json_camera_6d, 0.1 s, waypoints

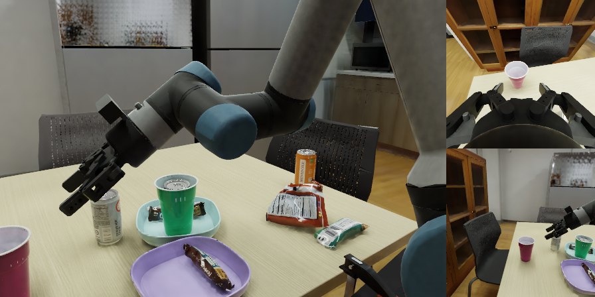R -247 77 531, -74 67 -12, -38 -26 89, 85. Camera 389, 0 -96 -28
{"arm": {"position": [-0.247, 0.077, 0.531], "rotation": [-0.558, -0.699, -0.447, -0.383, -0.261, 0.886], "gripper": 0.085}}

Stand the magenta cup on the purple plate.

{"arm": {"position": [-0.258, 0.104, 0.520], "rotation": [-0.477, -0.745, -0.467, -0.441, -0.256, 0.860], "gripper": 0.085}}
